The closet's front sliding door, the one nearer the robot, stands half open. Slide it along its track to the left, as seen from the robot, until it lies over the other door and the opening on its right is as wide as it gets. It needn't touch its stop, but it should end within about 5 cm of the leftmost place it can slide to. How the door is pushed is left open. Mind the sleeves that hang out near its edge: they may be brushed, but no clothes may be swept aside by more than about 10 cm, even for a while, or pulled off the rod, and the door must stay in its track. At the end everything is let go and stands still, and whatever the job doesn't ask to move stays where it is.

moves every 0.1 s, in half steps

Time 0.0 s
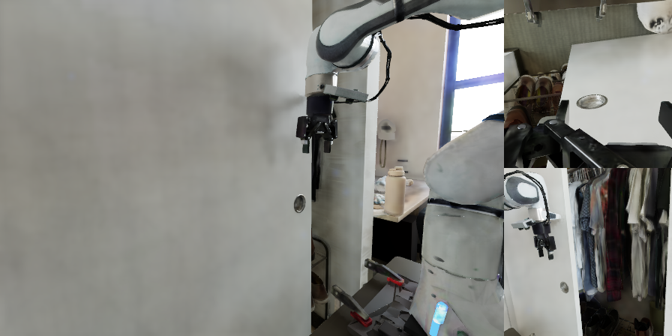C507 R549513404495600501414496448088e634449315

R504494507503498503460
R508490514508496506460
R520474534519490515460
R532460553530484525460
R545450564538478531460
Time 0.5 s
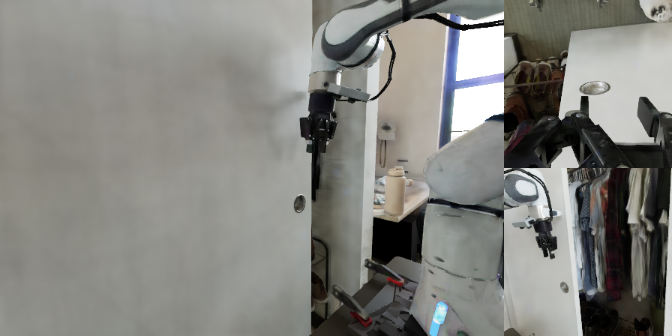C507 R550510409488599508417494445048e637451313

R552448566541476534460
R554448564543476535460
R551450562545476535468
R551450562545476533479
R551452562545476533489
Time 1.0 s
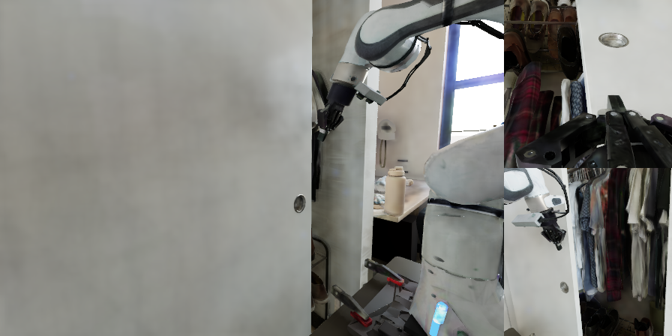C507 R557499422465589528426492433001e649463306

R549450563544476531500
R549450563544476531500
R546452560542478530500
R543454556541478528500
R531466541533482522500
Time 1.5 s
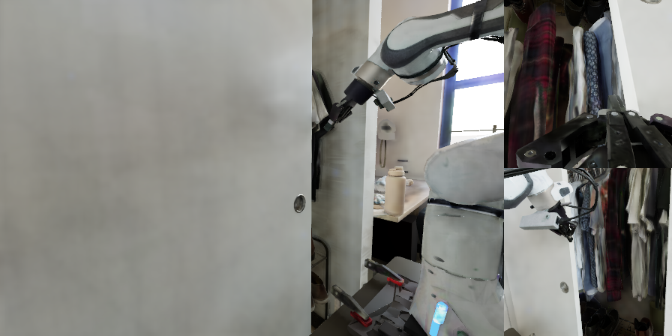C507 R565491433446574542435496424000e656473303

R518474528526484518500
R506484513517488510500
R500490506512492505500
R499494502509494502500
R499496502509496502500
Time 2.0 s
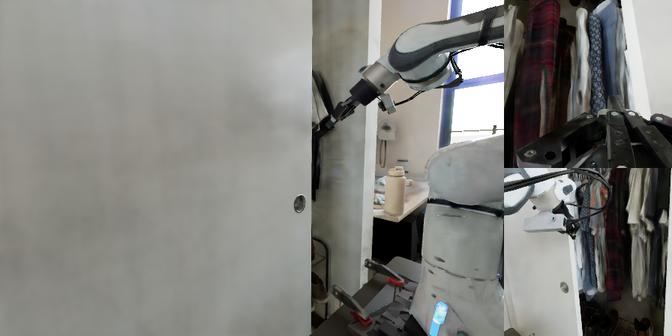C507 R568488436439566545439498421000e660477304

R501496502508496500500
R501496502506496500500
R501498502504496501500
hold
R488498510
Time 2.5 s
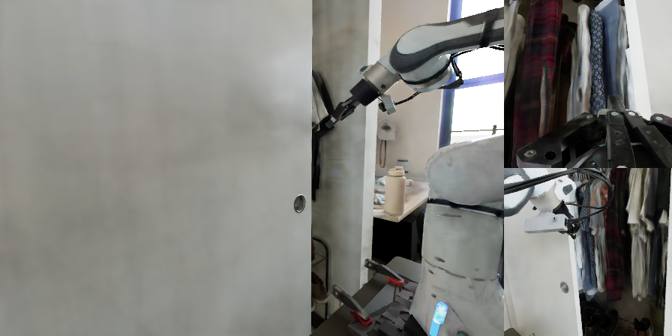C507 R568488437439564546440500420000e661478305

R476500519
R450500529
R428504539
R440506536
R440508517494504495500
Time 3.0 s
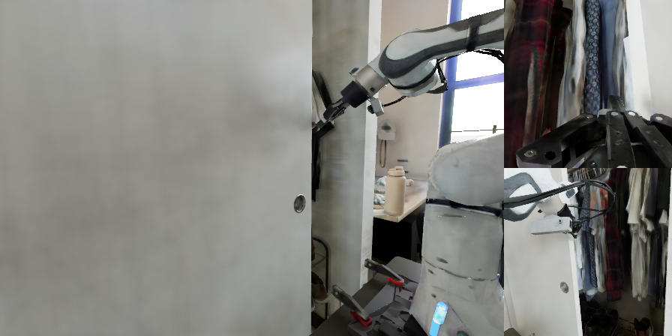C507 R560487439436562545443501418000e662474310

R442502500493506496500
R446496486495508497500
R448494478494508500500
R440498465494508500500
R431502455494508500500
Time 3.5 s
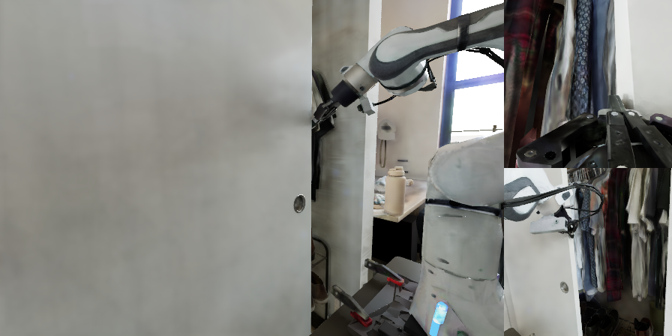C507 R552487437437563546443503418000e660470312

R416502441494506500500
R398502427492504502500
R387502418492502502500
R381502413493502504500
R380502414491500505500
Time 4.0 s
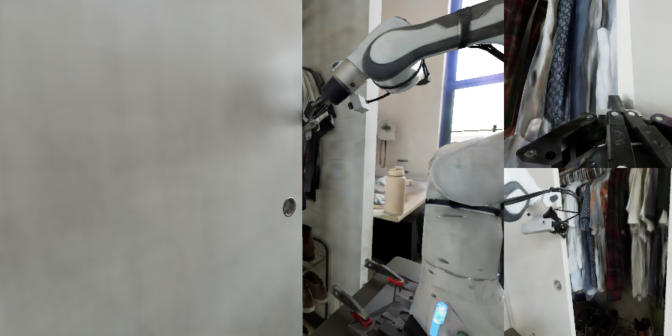C507 R540487427440564548441504420000e658468310

R380502416491500505500
R406502435491500505500
R409502439491500505500
R412504440490502503500
R409504437492504502500
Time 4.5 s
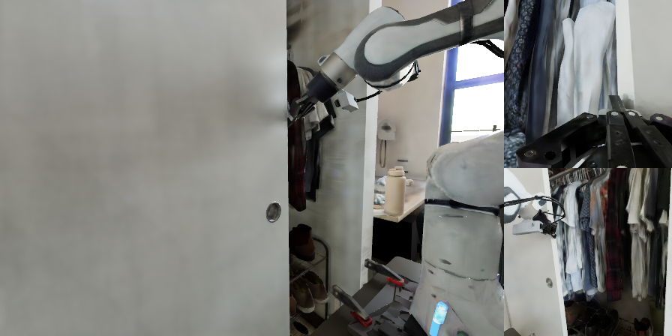C507 R526487416438563547442503419000e656466312

R423504449492504502500
R415504443492504502500
R407504437490502503500
R398504429490502501500
R388504422490500501500
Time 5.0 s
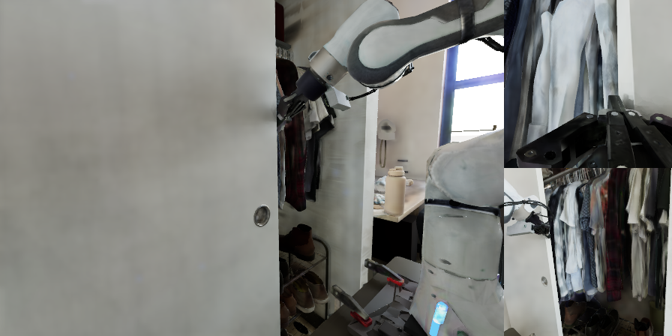C507 R517487409439562549440504420000e652463311

R381504418490500501500
R386504422488500501500
R392504427488500501500
R402504435488500501500
R413504444488500501500
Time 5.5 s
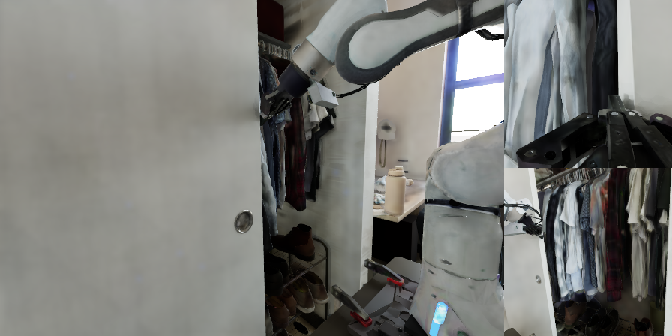C507 R504487398439562548441504420000e647458311

R429504456488500501500
R438504464488502501500
R443504469490502501500
R447504469490502503500
R450504471490502503500
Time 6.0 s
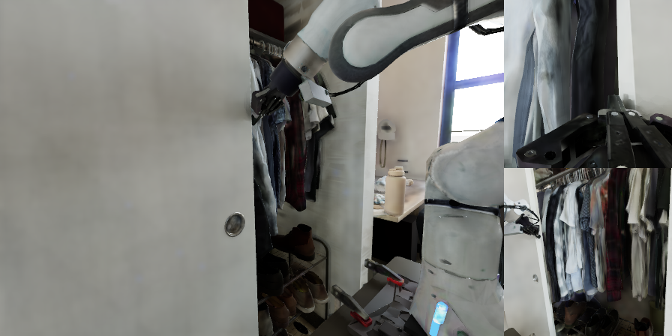C507 R499487395438563547442504419000e644455312

R450504471490502503500
R450504471490502501500
R447504469490504501500
R450504471490504501500
R453504474492504500500
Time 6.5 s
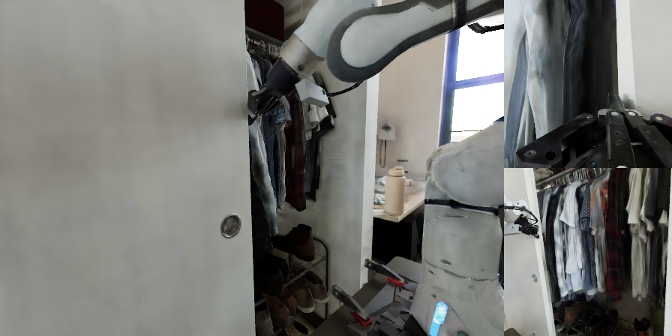C507 R497487393438563547442503419000e642455312

R458504477492502500500
R461504480492502500500
R466504483492504502500
R466504485492504502500
R469504486492502500500
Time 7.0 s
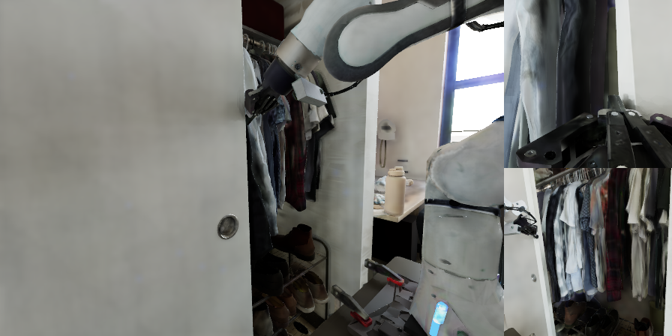C507 R495487391438563547441503419000e641454312

R471504487494502500500
R474504491494502500500
R479504492
R483504492
R490504495
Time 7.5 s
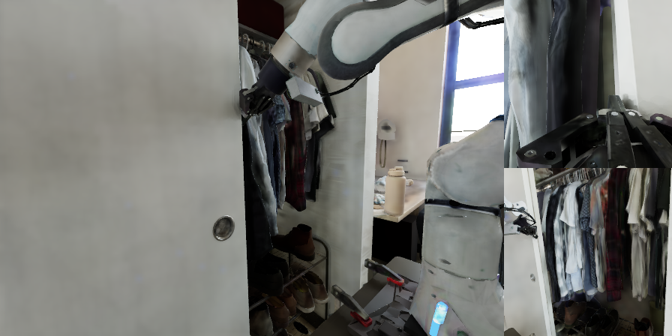C507 R492487390438564546441501419000e639452313

R496502499
hold
R505502503
R507500504
R507500504
R507500504
R507500504
R507500504
R507500504
R507500504
R518496503
R527490500
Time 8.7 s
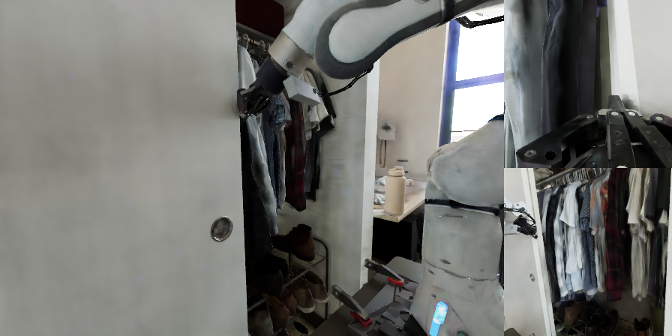C507 R491487390438564545441500419000e638451313

R549472488
R569456478
R585432461500500500540
R592416444500498500540
R590412437498496501540
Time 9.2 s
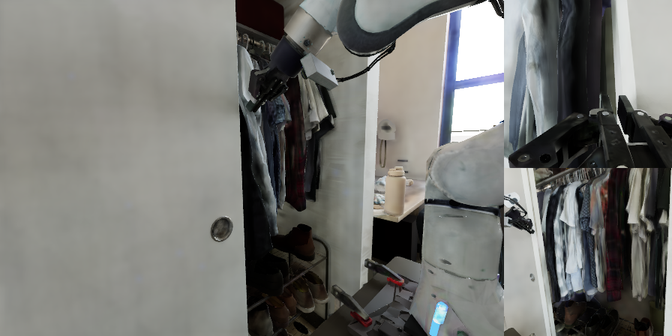C507 R499479386440564548438501421014e645459309

R586414438498494501540
R568434453498494501540
R553452468498494499540
R533476484498494499540
R517492495497494497535
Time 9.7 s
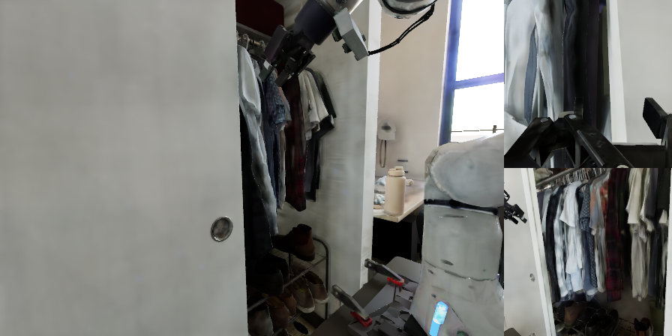C507 R511466377439563548438500421068e655469306

R510502499497494497525
R506504500497494497515
R506504500497494497505
R506504500497494497500
R506502500497492497500
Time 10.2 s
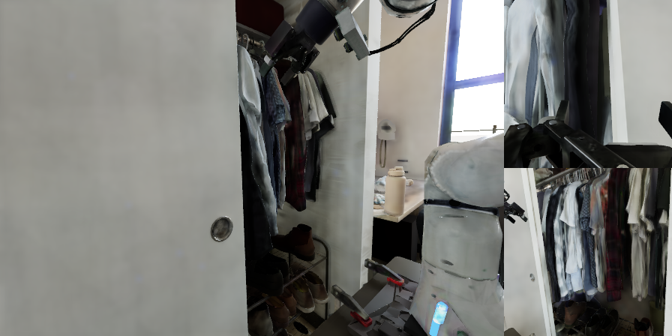C507 R512466377439564547439500421089e655469307

R504500499499494498500
hold
hold
hold
hold
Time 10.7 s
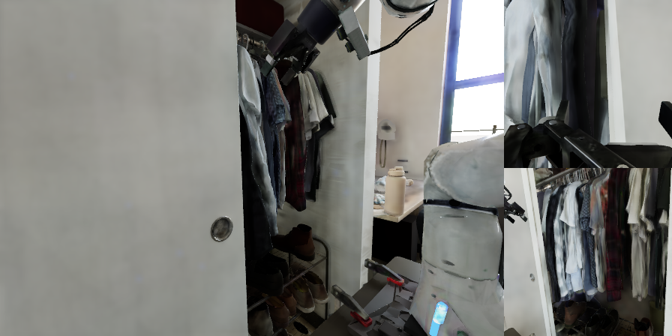C507 R512466376438564545441500419089e657469308

hold
hold
hold
hold
hold
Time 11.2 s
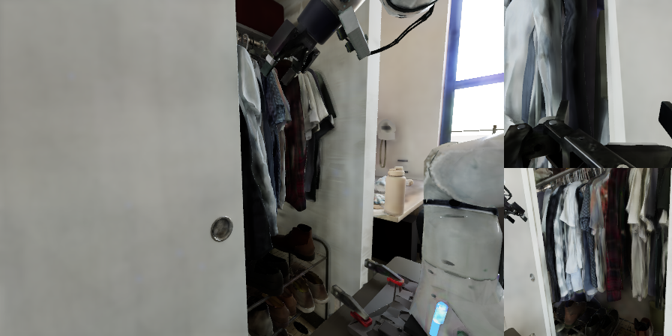C507 R512466376438564545441500419089e657469308

hold
hold
hold
hold
hold
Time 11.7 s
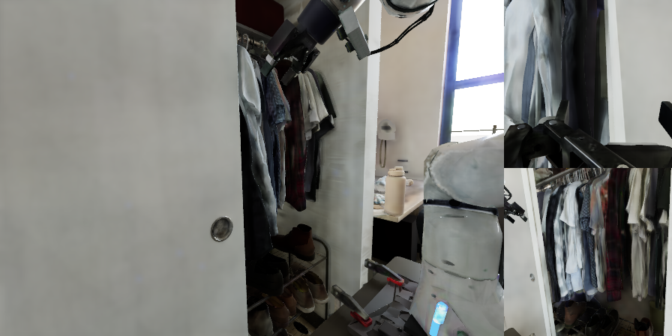C507 R512466376438564545441500419089e657469308

hold
hold
R499500504
R499500504
done
